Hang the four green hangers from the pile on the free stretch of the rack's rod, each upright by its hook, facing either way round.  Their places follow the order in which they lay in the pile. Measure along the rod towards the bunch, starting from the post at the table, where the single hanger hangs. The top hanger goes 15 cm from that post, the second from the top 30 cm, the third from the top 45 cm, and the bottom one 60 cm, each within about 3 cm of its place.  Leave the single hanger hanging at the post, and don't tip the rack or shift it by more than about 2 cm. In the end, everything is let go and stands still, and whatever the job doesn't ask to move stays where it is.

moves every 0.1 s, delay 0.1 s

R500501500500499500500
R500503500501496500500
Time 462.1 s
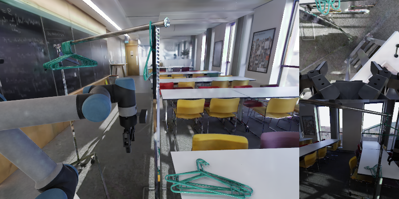C516 R480598397501600501495501400085

R500506500502492500500
R499509499503487500500
R499513499505481500500
R499517498506476500500
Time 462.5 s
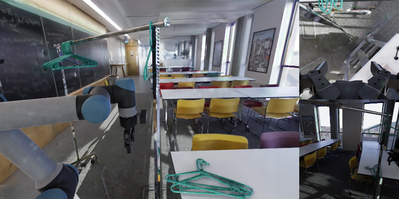C516 R480598397501600502501502400085

R499520498507472500500
R499522499508468499500
R499523499509466498500
R499524499509464496500
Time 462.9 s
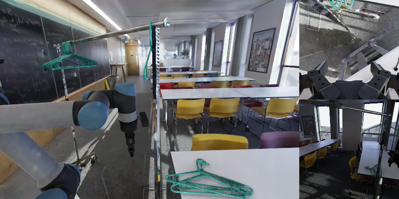C516 R480602396500600508524507403085

R499524499509464495500
R499524499509464494500
R499523499509465493500
R500521500508467493500
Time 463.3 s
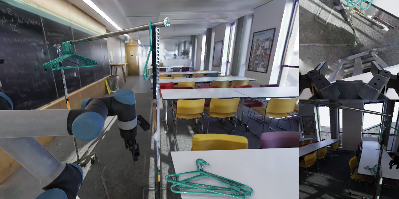C516 R480608396500599515552513415085

R500519500508470493500
R500517500506474493500
R500514500505479494500
R499511500504485496500
